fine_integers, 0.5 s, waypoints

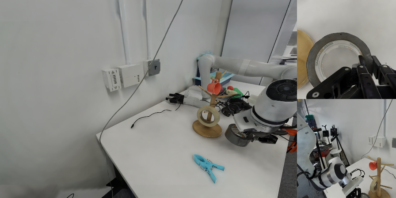R 476 -142 81, 10 -48 -87, -99 -1 -11, 16. Camera 444 464 513, 70 -55 -45, -64 -77 -5
47638,-14220,8096,19567,-20007,6193,1625

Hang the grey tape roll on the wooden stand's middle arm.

45172,-12055,20814,15079,-27253,9059,1
